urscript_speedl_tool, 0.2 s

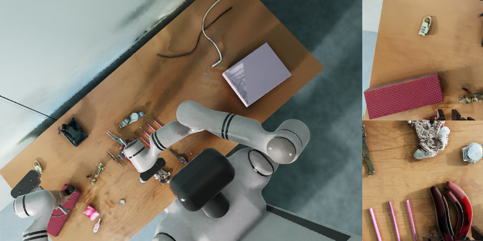R -203 1397 92, -23 97 12, -75 -10 -66, 61. L -389 1291 -79, -1 100 0, 67 0 74, 18. Camera 1419, 0 99 14, 100 0 0

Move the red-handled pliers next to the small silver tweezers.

speedl(in_tool([-0.008, 0.006, -0.045, 0.00, 0.00, 0.00]), a=5) # right
rq_move(7) # right
speedl(in_tool([0.000, 0.000, 0.000, 0.00, 0.00, 0.00]), a=5) # left
rq_move(179) # left
